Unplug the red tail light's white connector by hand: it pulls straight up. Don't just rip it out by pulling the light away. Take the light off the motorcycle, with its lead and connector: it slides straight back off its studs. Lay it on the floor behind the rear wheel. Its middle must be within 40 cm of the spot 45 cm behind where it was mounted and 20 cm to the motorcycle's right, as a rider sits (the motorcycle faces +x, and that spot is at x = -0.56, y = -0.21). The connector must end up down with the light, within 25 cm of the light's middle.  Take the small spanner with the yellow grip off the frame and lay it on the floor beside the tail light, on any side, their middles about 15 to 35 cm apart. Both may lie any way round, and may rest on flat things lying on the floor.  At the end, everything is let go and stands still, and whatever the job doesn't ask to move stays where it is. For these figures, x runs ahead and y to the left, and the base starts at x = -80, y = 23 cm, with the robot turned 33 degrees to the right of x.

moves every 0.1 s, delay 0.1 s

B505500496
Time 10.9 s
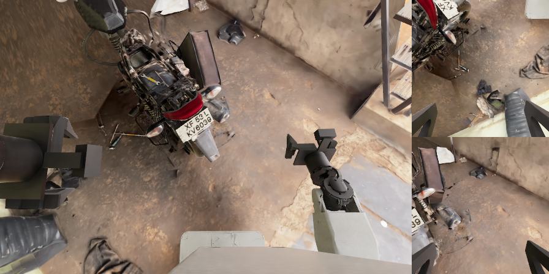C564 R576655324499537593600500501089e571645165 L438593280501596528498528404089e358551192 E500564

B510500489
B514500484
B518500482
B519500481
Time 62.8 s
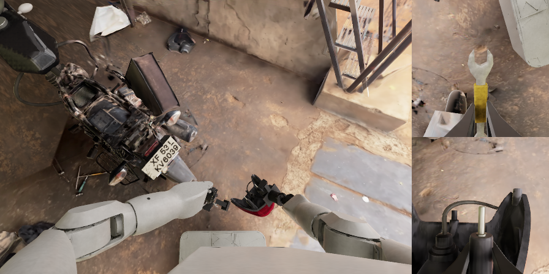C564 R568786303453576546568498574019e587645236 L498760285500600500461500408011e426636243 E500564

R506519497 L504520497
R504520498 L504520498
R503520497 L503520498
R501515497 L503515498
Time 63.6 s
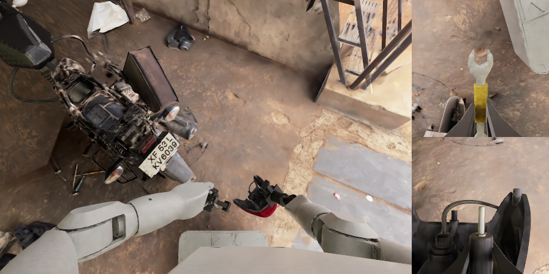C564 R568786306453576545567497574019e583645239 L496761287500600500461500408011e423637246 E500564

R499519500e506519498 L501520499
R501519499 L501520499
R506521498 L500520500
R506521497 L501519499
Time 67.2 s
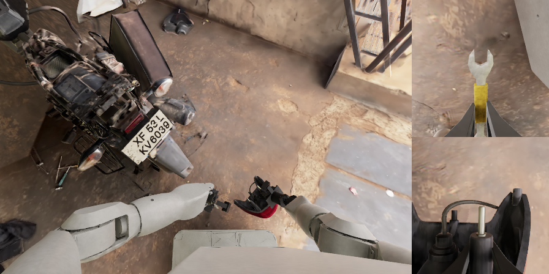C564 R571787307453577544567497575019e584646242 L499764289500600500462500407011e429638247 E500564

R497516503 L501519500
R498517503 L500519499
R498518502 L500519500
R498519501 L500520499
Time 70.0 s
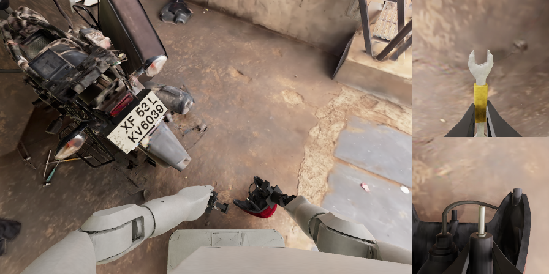C564 R570787306453576544567497575019e582646241 L498776288500600500461500408011e438642245 E500564

R499500503 L502516500
L501516499
L501516499
L502512499
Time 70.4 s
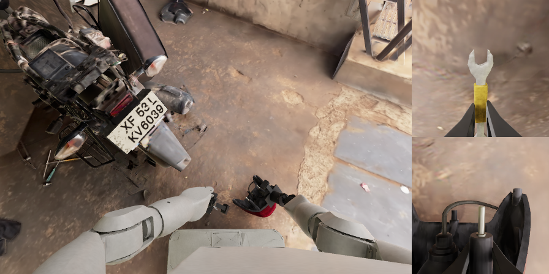C564 R569787307453576545567497575019e582646241 L498782288500600500461500408011e444643244 E500564

L502512500
L502514500
L502515500
L502515499
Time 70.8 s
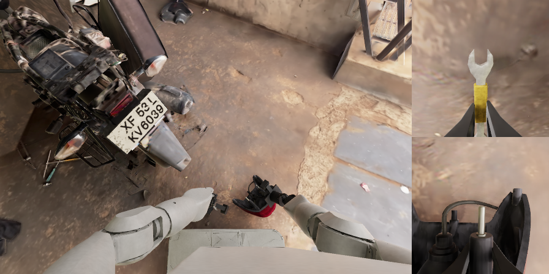C564 R569787307453576545567498575019e582646241 L497787288500600500461500408011e451644244 E500564

L502515499
L502514499
L503512499
L504510499
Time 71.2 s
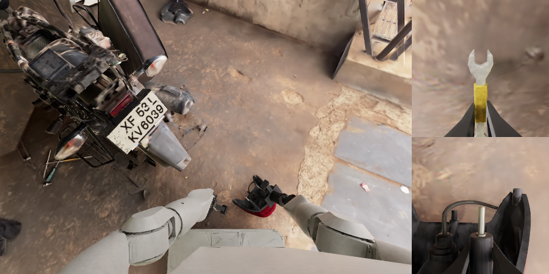C564 R569787307453576545567497575019e582646241 L497793288500600500461500408011e462645244 E500564

L503510499
L503509500
L503508499
L505506500
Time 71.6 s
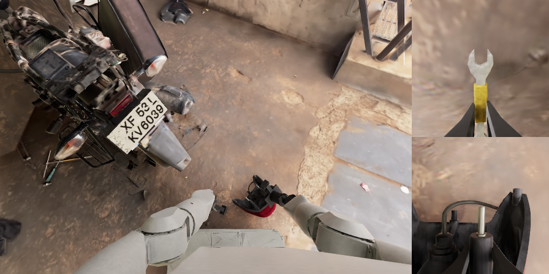C564 R569787307453576545567498575019e583646241 L497796288500600500461500408011e473645244 E500564

Re544503489 L506505501
Re551503487 L505507502e506507501
R504500498e549503487 L494509502e508507501
R512501496e535502491 L490509499
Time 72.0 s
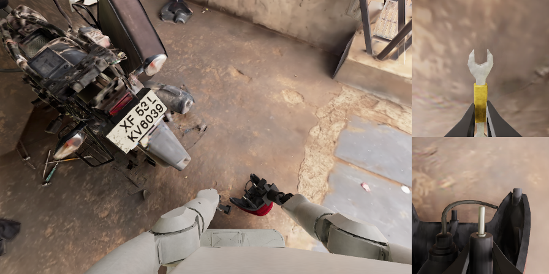C564 R565785309451575545567498574019e590645239 L501796289502600501461501408011e480644244 E500564

R512504496 L498508497
R505504497 L498508499
R496502498 L498507500
R495502498 L498507500
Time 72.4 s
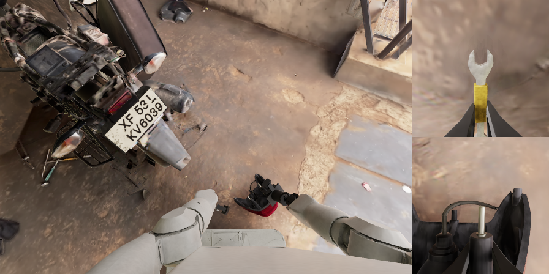C563 R567781310454576546568497573019e596641238 L495794290501600501461501408011e477642246 E500564

R500503497 L498507500
R502503498 L499507500
R504501499 L499507500
R503501499 L498506501
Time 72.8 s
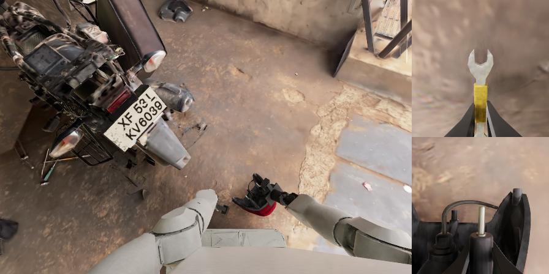C564 R566781313453575546568498574019e600642241 L496795294501600501461501408011e478643250 E500564

L498504500
R498500500 L499503500
R497500501 L501501500
R497500500
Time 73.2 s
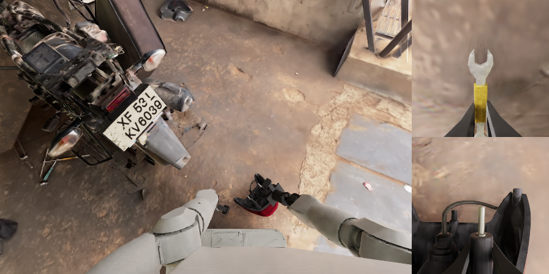C564 R567780313453576546568497573019e603641241 L497795294501600500461501408011e478643250 E500564

L498502500e501501501
L497502499e506500501
hold
L508499504
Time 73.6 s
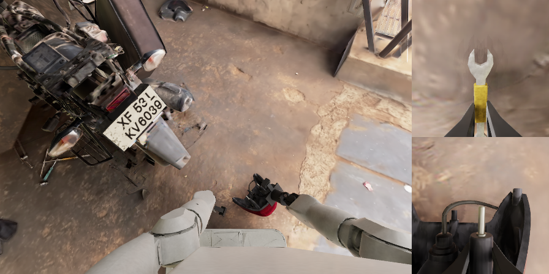C564 R566779313453575546568498574019e603641241 L493796292499600499462499408011e477643249 E500564

L503500505
L498501502e505500501
L497502499
L500502498
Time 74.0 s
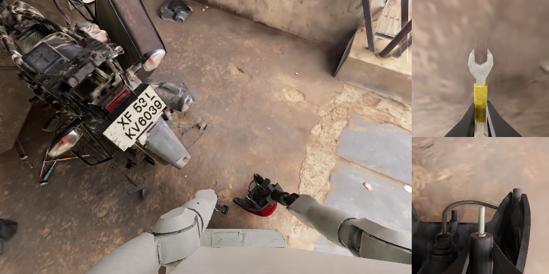C564 R566779313453576545568498574019e603641241 L496795294500600501461501408011e477643250 E500564

L501502498
hold
L503501499
L502501500
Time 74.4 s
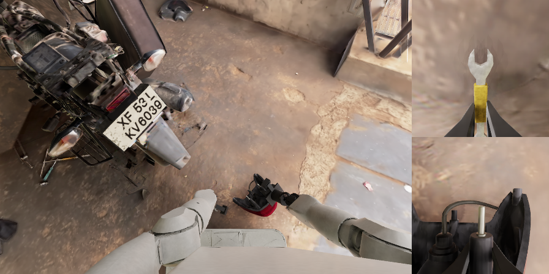C564 R566779313453576545568498574019e603641241 L495795294500600500461500408011e477643250 E500564

hold
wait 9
R500502501 L500502500
R500504501 L500504500
R500506501 L500505500
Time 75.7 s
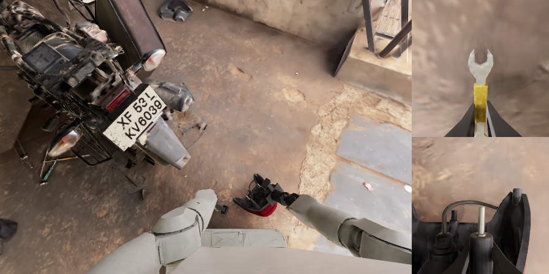C564 R567780313453576545568498574019e603641241 L495795294500600500461500408011e478643250 E500564

R499505501 L500504500
R499504501 L500505500
R497504501 L499505500
R497505501 L499506500
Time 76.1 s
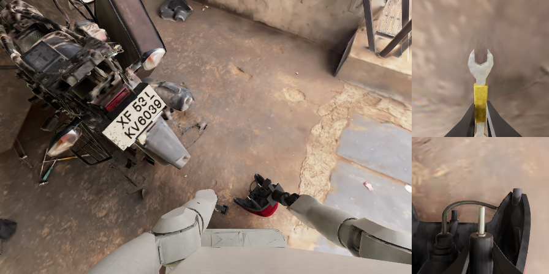C564 R569781311453576545567497575019e605642239 L497796291500600500463500407011e480644246 E500564

R499506502 L499506500
R499506501 L499506500
R497506501 L500506500
R496505501 L500506500
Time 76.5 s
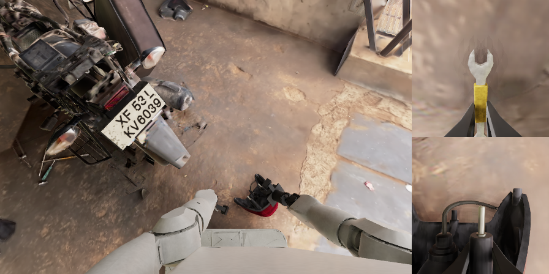C564 R570781311453576545567497574019e605642239 L497796291500600500463500407011e480644246 E500564

R496506502 L500507500
R497506502 L500506500
R497506502 L500506500
R496505502 L500506500
